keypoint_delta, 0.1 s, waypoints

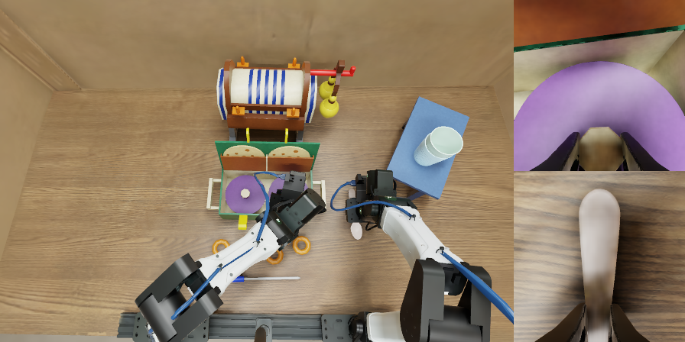R 271 853 167, -1 99 17, 100 0 1, 14. L 69 796 206, 11 76 63, 98 1 -18, 26. Camera 869, -3 94 33, 100 3 0

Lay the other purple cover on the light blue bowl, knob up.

R500500500514500499485500499 L502500499516500497483500504
